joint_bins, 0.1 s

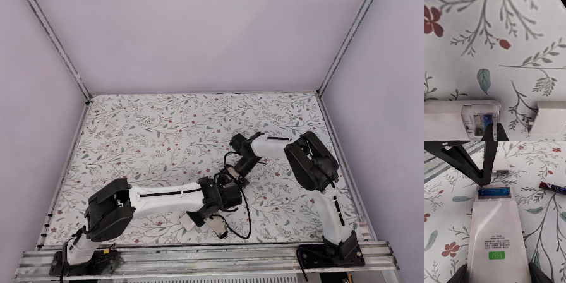R joints 35 133 85 -49 -56 -98, 235 -58 20, -53 64 -56, 77 64 1, 54. L joints -72 127 97 -63 -10 66, 149 20 35, 16 11 -98, -65 76 -2, 2. Camera -116 -2 889, 55 -2 -83, -3 -100 1

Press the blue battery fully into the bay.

128 128 128 128 128 128 38 128 128 128 129 128 128 6
